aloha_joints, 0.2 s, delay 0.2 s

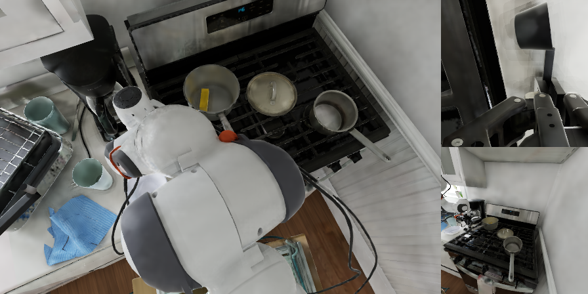R joints -1 21 16 -130 -13 149 26, 509 151 13, -2 0 -100, 0 100 0, 7. Camera 152 30 894, 33 -11 -94, -24 -97 2
[-0.011, 0.367, 0.277, -2.273, -0.221, 2.607, 0.453, 0.08]

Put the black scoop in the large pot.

[-0.028, 0.327, 0.298, -2.219, -0.185, 2.516, 0.418, 0.00]
